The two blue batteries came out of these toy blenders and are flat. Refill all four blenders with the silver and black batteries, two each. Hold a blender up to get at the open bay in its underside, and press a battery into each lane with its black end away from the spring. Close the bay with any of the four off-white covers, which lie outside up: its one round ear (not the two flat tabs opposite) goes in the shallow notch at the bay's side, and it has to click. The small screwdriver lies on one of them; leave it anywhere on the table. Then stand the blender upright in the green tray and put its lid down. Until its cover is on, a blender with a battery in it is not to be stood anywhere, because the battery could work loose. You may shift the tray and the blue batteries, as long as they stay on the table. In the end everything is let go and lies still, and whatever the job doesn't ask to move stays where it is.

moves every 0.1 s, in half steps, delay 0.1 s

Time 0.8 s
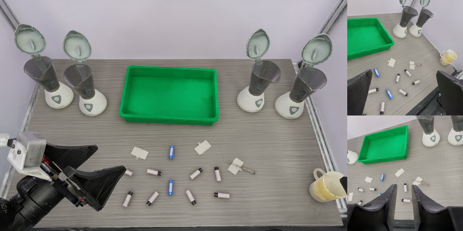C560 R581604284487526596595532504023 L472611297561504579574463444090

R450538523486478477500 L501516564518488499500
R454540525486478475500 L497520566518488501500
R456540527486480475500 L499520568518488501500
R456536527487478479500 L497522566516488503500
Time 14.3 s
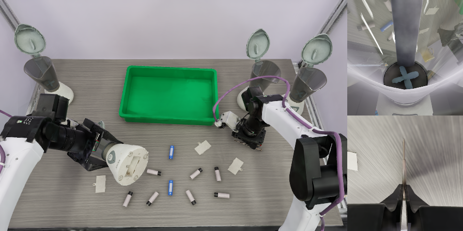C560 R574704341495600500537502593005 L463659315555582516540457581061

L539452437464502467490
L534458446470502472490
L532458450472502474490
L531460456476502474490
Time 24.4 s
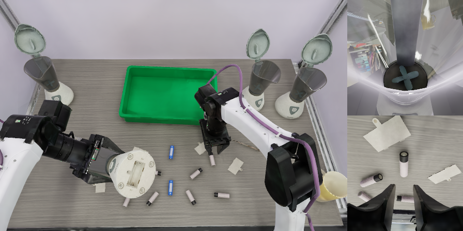C560 R538695333501600501599498515027 L471649302572570496532473591061

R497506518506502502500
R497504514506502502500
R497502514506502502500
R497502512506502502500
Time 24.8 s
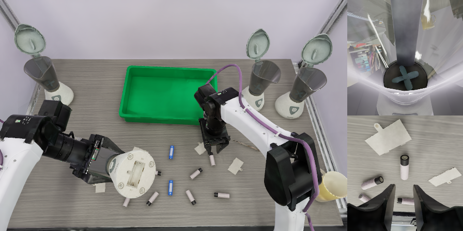C560 R538696333501600501599498515027 L471649302572570496532473591061

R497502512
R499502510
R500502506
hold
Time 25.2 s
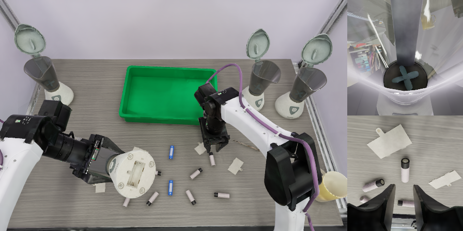C560 R537696335500600504599499515027 L471649302572570496532473591061

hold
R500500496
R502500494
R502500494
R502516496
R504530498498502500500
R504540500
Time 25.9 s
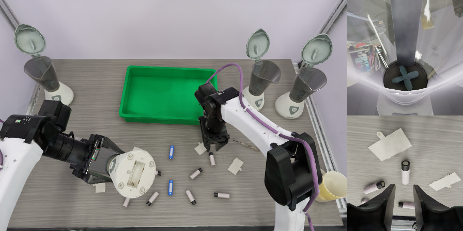C560 R537697336500600504599499514027 L471649302572570496532473591061

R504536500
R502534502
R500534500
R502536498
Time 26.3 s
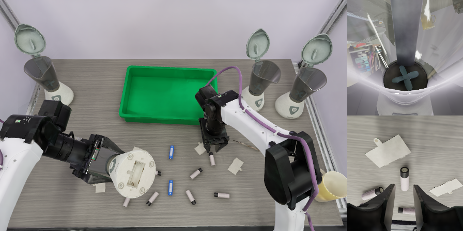C560 R537700336500600505599500513027 L471649302572570496532473591061

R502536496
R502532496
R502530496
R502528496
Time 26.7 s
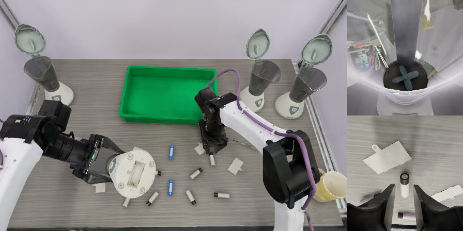C560 R537703336500600505599500513027 L471649302572570496532473591061

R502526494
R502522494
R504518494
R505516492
